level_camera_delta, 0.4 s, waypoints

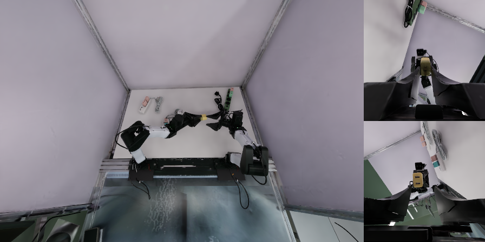R 160 772 450, -82 25 52, 4 92 -39, 62. L 95 766 471, 76 20 61, -2 -94 34, 26. Camera 958, -3 86 50, 100 4 0

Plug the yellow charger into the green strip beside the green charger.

R489492523508501500501 L500500500500500500485
